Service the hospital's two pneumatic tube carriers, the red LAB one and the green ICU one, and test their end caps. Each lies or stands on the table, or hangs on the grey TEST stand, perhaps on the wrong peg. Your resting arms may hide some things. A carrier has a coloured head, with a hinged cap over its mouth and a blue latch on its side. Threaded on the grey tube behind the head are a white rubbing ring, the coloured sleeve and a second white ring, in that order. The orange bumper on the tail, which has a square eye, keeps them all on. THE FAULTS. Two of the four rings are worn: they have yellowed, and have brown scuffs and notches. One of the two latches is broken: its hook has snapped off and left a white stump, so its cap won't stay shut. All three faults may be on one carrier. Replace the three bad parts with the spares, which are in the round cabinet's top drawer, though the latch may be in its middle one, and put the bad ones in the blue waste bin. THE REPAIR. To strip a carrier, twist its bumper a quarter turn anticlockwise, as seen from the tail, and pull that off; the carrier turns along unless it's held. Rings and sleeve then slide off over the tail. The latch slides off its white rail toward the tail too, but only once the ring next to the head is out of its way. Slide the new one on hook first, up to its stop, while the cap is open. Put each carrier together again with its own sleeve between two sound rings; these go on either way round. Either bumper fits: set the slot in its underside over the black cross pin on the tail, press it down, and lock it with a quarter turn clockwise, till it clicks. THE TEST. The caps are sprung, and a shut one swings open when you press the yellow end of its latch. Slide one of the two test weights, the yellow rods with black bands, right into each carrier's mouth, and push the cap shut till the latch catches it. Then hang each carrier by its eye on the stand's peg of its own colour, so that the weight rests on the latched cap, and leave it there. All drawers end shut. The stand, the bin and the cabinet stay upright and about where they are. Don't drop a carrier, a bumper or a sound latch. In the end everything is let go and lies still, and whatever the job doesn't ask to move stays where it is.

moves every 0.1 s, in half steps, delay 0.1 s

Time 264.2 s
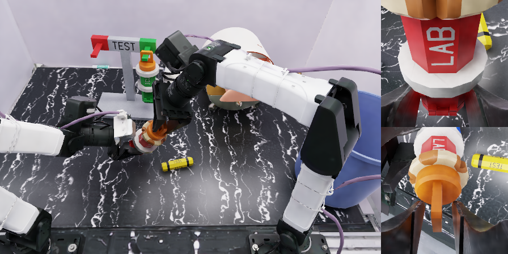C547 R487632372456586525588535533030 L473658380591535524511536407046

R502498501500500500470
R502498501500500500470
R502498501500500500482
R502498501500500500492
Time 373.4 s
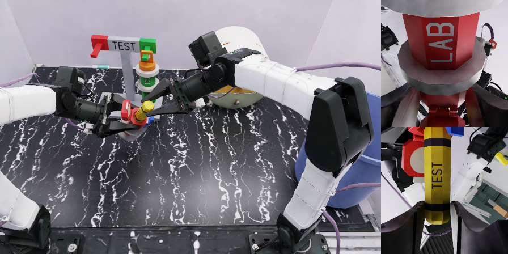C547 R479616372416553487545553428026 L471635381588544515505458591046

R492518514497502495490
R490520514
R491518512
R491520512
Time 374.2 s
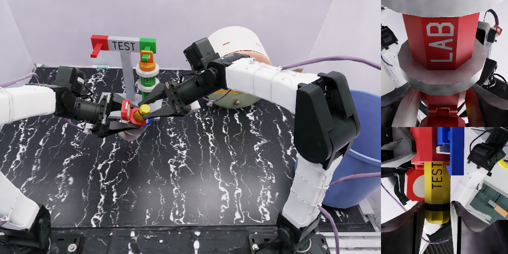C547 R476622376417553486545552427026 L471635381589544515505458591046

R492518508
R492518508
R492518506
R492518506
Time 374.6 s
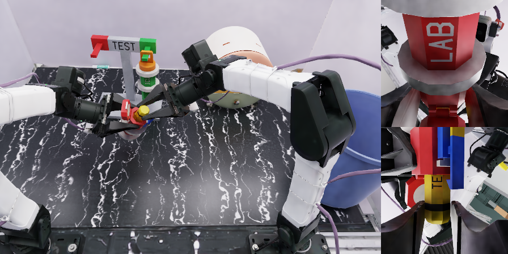C547 R475625377417553486545552428026 L471634381589544515505458591046

R490518508
R492516506
R495510505
R498506501
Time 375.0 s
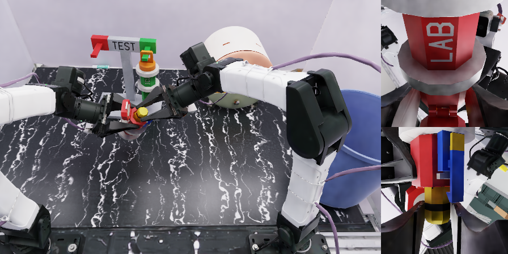C547 R474627378417553486545552428026 L471634381589544515505458591046

hold
hold
hold
hold
hold
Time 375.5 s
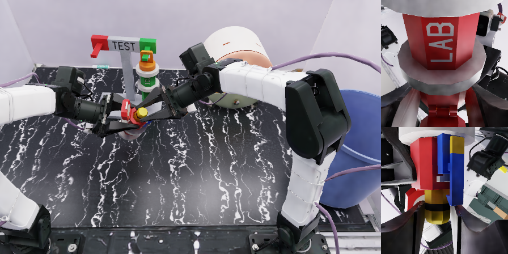C547 R474627378417554487545552428026 L471634381589544515505458591046

hold
hold
hold
hold
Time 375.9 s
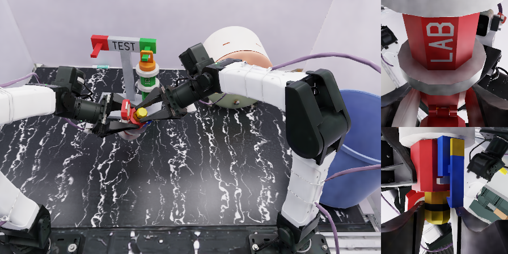C547 R474627378417554487545552428026 L471634381589544515505458591046

hold
R501498498498500499517
R501498498498500499517
R502498499500500500516
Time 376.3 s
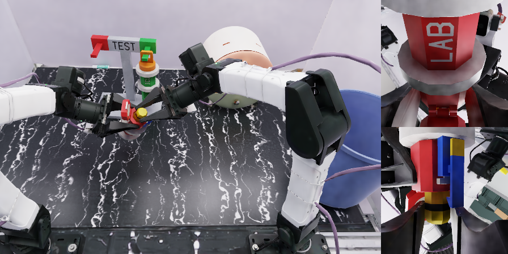C547 R474627378417554487545552427040 L471634381589544515505458591046

hold
hold
hold
hold
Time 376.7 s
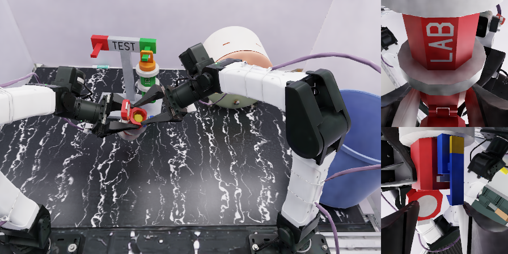C547 R474627378417554487545552427042 L471635381588544516505458591046

R512476487
R521452477
R527434470505500497500
R527424468509500496500
R507436481531502486500
R489448495552504477500
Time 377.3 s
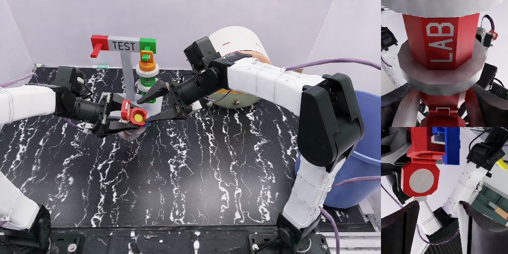C547 R477619373418556489545552428042 L471635381588544516505458591046

R475462501571502468500
R478472506579502462500
R486482515584500457500
R492486521587500455500
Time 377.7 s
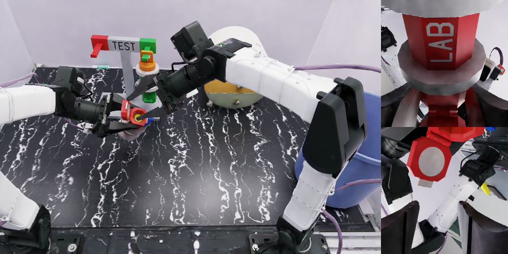C547 R471614370427568506556565448042 L471635381588544515505458591046

R498490524588498452500
R499494527587496449500
R500494531585496447500
R499500535584496444500
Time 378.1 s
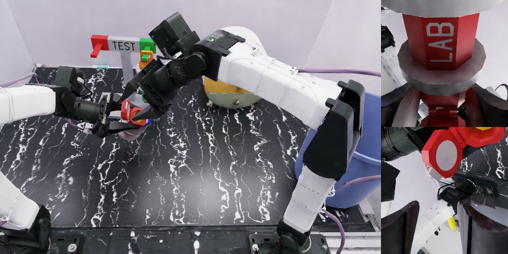C547 R469611368439573530570568478042 L471635381588544515505458591046

R500510539582498442500
R499512541580500441500
R501506542573504445500
R501494542569506453500
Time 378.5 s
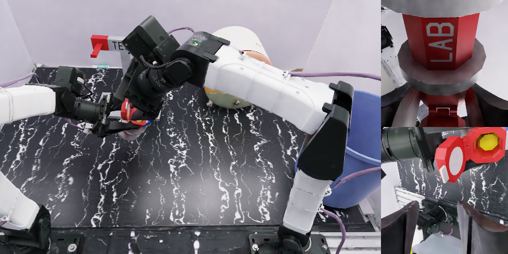C547 R467613368454572552585552504042 L471635381588544515505458591046

R503488542558510462500
R506486539548510470500
R506486539535510478500
R505488535525508486500
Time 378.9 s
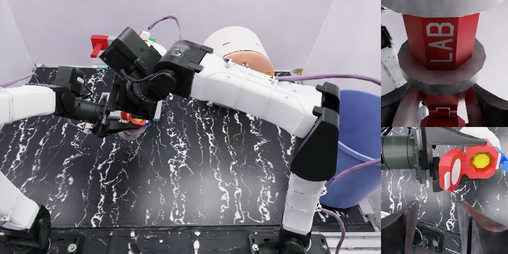C547 R467613369463565566591538513042 L471635381588544515505458591046

R502490530517508490500
R499490525514506494500
R496492522512506495500
R497492520512506495500
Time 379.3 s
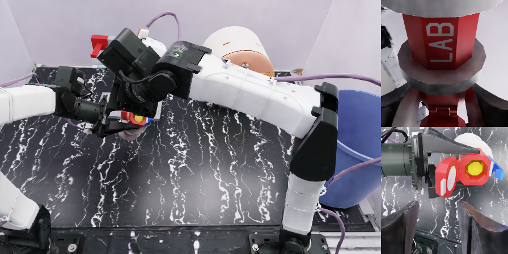C547 R467612371466563569593536513042 L471635381589544515505458591046

R495494517509504496500
R497496510505502497500
R499496504
R499496502
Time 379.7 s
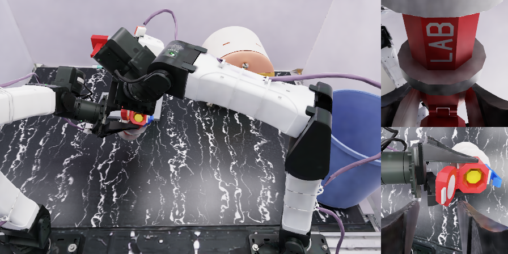C547 R467611373468561572593533513042 L471635381589544515505458591046

hold
hold
hold
R477496500498500499460
R454490500495502496460
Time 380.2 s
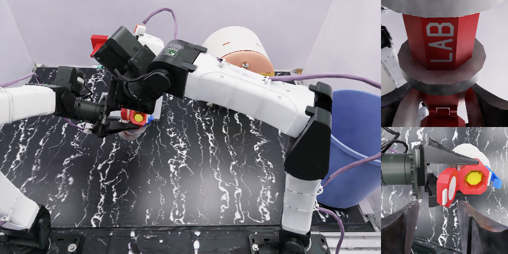C547 R467611373468561573593533513028 L471635381589544515505458591046

R450508507495502496473
R466538509493502494500
R499564512492504492500
R505562518495504495500
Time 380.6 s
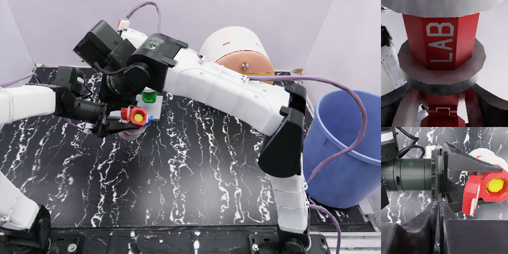C547 R459611375468562572594533514000 L471635381589544515505458591046

R523550513
R543526510
R559500510500502508500
R570476509501502513500
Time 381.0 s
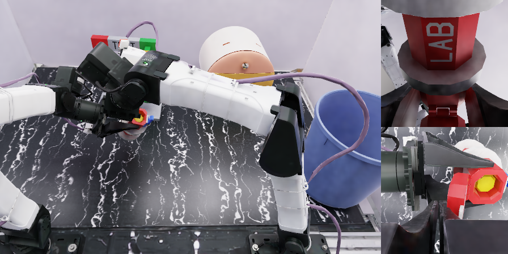C547 R463622375473566571596526512000 L471635381588544515505458591046

R569480513502500515500
R560500514501500511500
R544514512
R529522514
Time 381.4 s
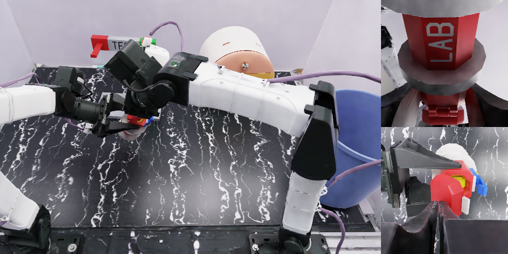C547 R472621377471563572595530511000 L471635381588544515505458591046

R519524514
R520522512
R514518510498498506500
R510514509498498506500
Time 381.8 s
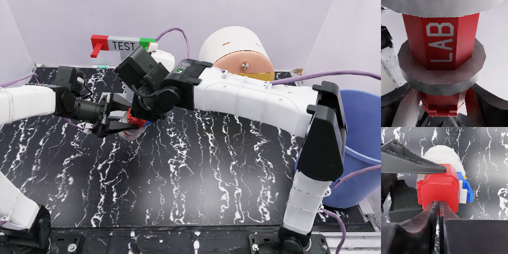C547 R474624378472563572595530511000 L471635381588544515505458591046

R508514508498498506500
R508520510
R507522512
R505522512
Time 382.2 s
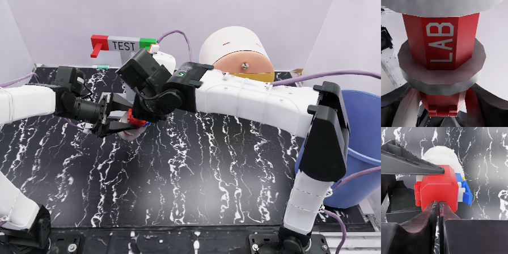C547 R474625379471562572594531512000 L471635381588545516505458591046

R506520510
R506518508 L501496496
R508518508 L504496495
R508518508 L504496495
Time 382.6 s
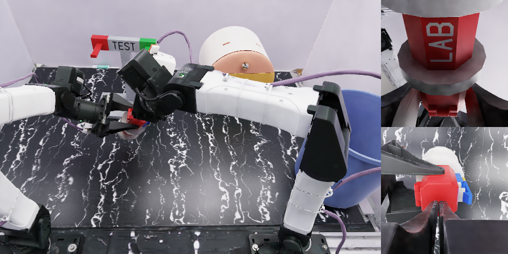C547 R474625379470562572594531512000 L471635382588545516504458591046

R508518508 L504496495
R507518506 L502496494
R507516506 L502496494
R507516506 L502496494
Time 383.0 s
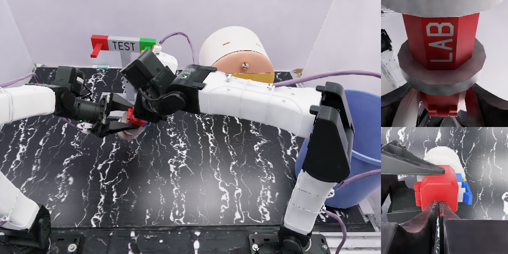C547 R474626380467562572593534513000 L471635382587546517504459591046

R507516504 L504494495
R507516504497502495500 L504494495
R507516504497502495500 L504494493
R507516504497502495500 L504494495
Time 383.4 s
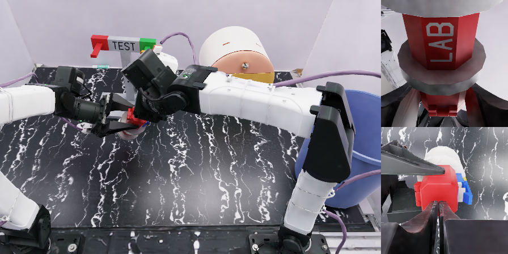C547 R474626380467562571593535513000 L471635382587546517504459591046

R507514504498502493500 L504494495
R507516504498502493500 L504496495
R507514504500504494500 L504496495
R507514504500504494500 L504496495
R507514504498504493500 L504496495
R517492492500504494500 L504496495
R526468482500504494500 L504496495
R531458477500504494500 L504496495
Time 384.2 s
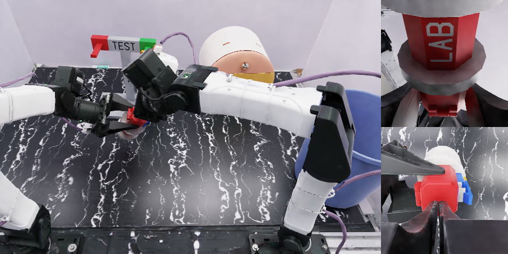C547 R474626379467562571593535513000 L471635382588545516504459591046

R534448474500504494500 L501496496
R525454476 L495502503
R518462480 L491508510501494504490
R513468483 L490512514502492509490
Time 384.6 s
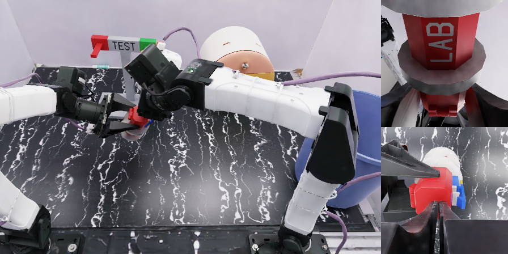C547 R477623378469564570594532512000 L472633379591541512507459591046

R510466486 L490514514502490509490
R508466486 L490514514502492509490
R506466487 L492514512502492509490
R501470490505500505500 L493518511499492510490
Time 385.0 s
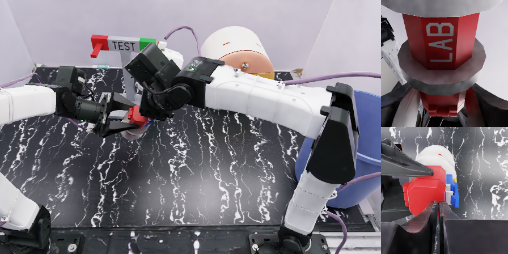C547 R479622377472565571595530511000 L472632379591540512507457590046

R500478494503500505500 L493518511497492510490
R499490498 L493516509498494508490
R496498501 L495512505498496506490
R496504501 L498508501
